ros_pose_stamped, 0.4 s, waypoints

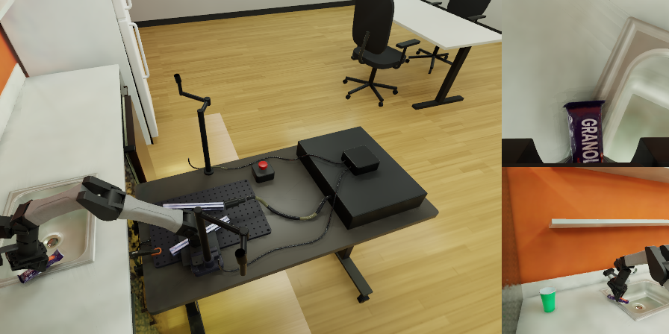R 539 -60 137, 39 23 -89, 46 -89 -3, 33. Camera -8 646 1117, -21 -69 -70, -96 29 0
pose: {position: {x: 0.5386, y: -0.0597, z: 0.1369}, orientation: {x: -0.946, y: -0.229, z: -0.221, w: 0.067}}
gripper: {position: 0.0326}

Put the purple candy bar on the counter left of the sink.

pose: {position: {x: 0.5326, y: 0.0601, z: 0.1574}, orientation: {x: -0.927, y: -0.284, z: -0.233, w: 0.081}}
gripper: {position: 0.0276}
